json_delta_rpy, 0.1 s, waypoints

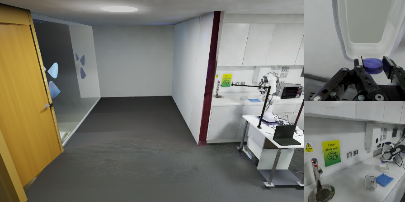R 630 -293 93, 24 -35 -91, 83 56 0, 39. Camera -2469 1889 1141, 93 0 -36, 0 -100 0

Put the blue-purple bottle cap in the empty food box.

{"arm": {"position": {"x": -0.3, "y": -3.5, "z": -35.5}, "rotation": {"roll": 0.0, "pitch": 0.3, "yaw": -0.1}, "grip": 0.00}}
